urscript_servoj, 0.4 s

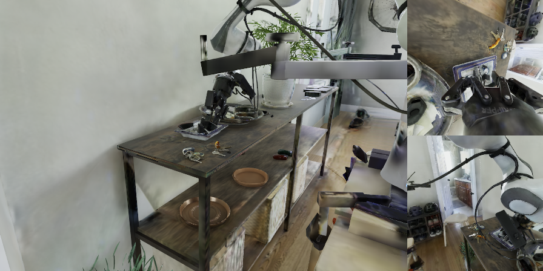R joints -29 37 15 -105 32 126 -39, 598 -41 51, -2 59 -81, 1 81 59, 50. Camera 68 758 322, 55 -77 -32, -82 -58 0
servoj([-0.4994, 0.6393, 0.2566, -1.8358, 0.5528, 2.1951, -0.6835])
rq_move(110)

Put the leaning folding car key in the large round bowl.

servoj([-0.4954, 0.6276, 0.2582, -1.8634, 0.5578, 2.2376, -0.6929])
rq_move(112)
